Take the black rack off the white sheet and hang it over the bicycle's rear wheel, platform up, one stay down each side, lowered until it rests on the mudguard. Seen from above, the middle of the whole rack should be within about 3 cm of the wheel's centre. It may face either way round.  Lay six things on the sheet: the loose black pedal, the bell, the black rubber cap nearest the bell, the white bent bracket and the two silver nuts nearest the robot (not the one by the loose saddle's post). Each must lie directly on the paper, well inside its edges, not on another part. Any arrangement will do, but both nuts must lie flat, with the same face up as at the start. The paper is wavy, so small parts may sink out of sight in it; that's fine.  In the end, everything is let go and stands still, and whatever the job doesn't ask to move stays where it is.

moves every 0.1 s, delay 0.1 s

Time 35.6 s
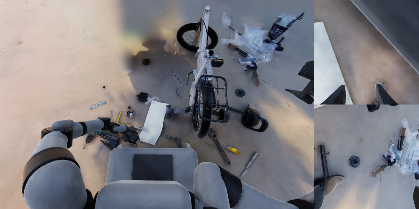C564 R624601327489571569544441567090e597613220 L466723290553574460439500420029e414613275

L497508494
L499505496
L500505497
L499505497
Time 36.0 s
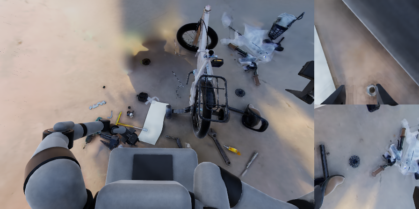C564 R624601327489571569544441567090e597613220 L465725288553574459440499420029e414615274

L499505496
L499504498
L500502499
hold
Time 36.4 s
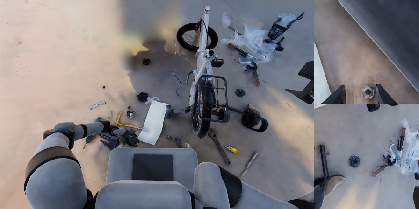C564 R624601327489571569544441567090e597613220 L464727287553574459440499420029e414616274

hold
hold
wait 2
L500504499
L500506498
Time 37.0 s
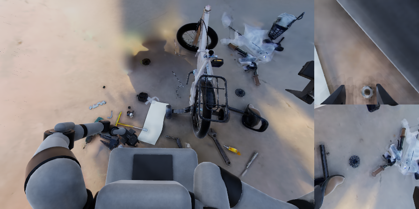C564 R624601327489571569544441567090e597613220 L464727287553574459439500421029e414616274

L500506497
L500505497
L500505499
L499505498
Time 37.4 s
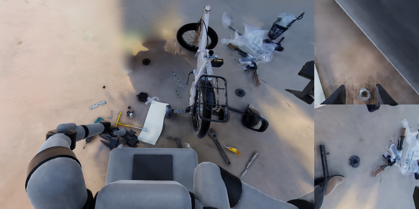C564 R624601327489571569544441567090e597613220 L464729287553575459439500421029e415618274

L500505498
L500503498500500499479
L501501500500500499479
L500500500500500500489
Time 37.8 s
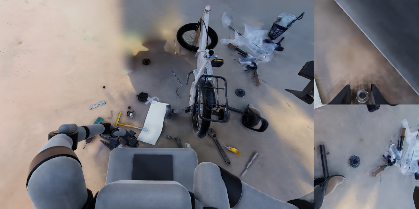C564 R624601327489571569544441567090e597613220 L464730286553574459439500421011e415619274

hold
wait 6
L499494502
L500487505
L506477512
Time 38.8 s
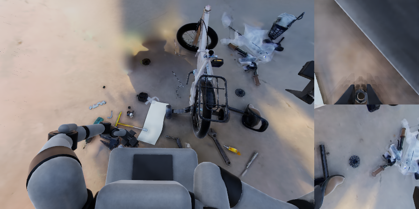C564 R624601327489571569544441567090e597613220 L465729286554574459439501421011e415618274

L510473516
L518479515500508500500
L523488511500515500500
L532496509500518500500
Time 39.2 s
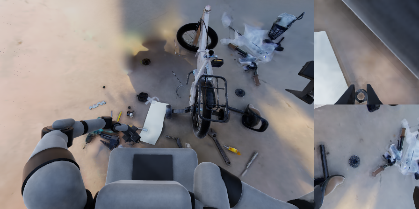C564 R624601327489571569544441567090e597613220 L469722291549575454433499426011e417613277

L539497509501519499500
L528497507501512498500
L523500504500512499500
L517504503499513501500
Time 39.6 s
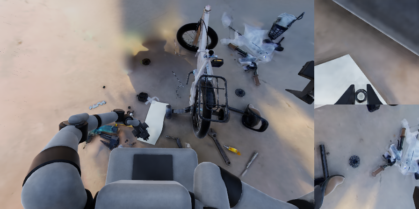C564 R624601327489571569544441567090e597613220 L481720294541574447420501440011e426616282

L517503503500510500500
L519505499500506498500
L509512499
L503514499
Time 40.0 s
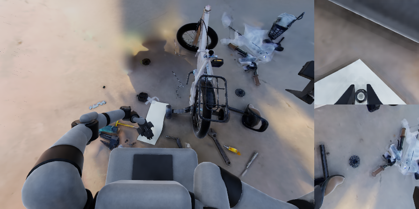C564 R624601327489571569544441567090e597613220 L486723296534575443414501449011e434620284

L505511497
L508507498
L507505499
L504505498499502499500
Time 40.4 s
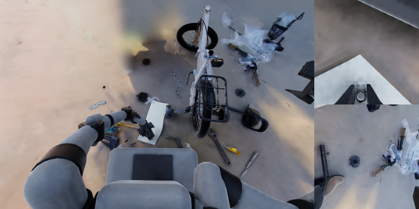C564 R624601327489571569544441567090e597613220 L487726296534575443414500449011e438623284

L502506498
L504506498
L505505498e504507498
L504503498e501505498
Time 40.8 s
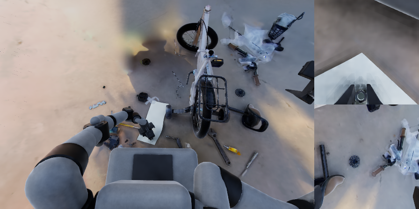C564 R624601327489571569544441567090e597613220 L488729297534575443414500450011e441625284

L501502497499501500511
L500501497500501500511
L501500499500500500508
hold
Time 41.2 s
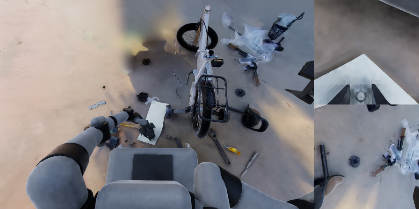C564 R624601327489571569544441567090e597613220 L489729296533574442413500451020e441626283

hold
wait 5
L500492499
L500485499
L491478510503501500540
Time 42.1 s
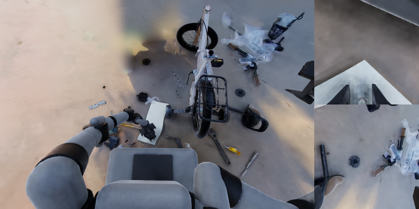C564 R624601327489571569544441567090e597613220 L490726294533573441413500451020e439624283

L482477521505501502540
L476484526510504504532
L476491525515506505512
L476495526517508505500
